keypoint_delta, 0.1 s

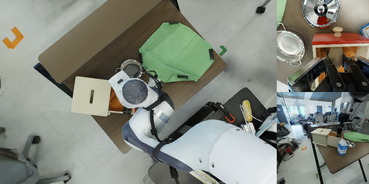R -47 925 48, -10 99 1, -13 -1 -99, 25. Camera 1003, 0 100 8, 100 0 0

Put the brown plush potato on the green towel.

R501497500499499476505500525
